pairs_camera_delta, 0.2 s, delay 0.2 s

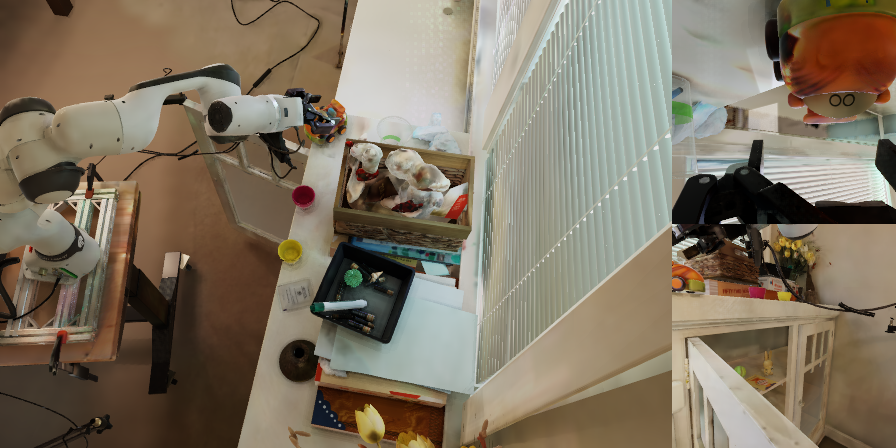R -20 -301 1335, 68 -20 70, -57 -75 34, 83. Camera 1150, 1 -45 -89

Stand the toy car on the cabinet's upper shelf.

position x=-2 y=-12 z=+4 rotation rx=-0.5 ry=+0.8 rz=-2.6 grip=+1
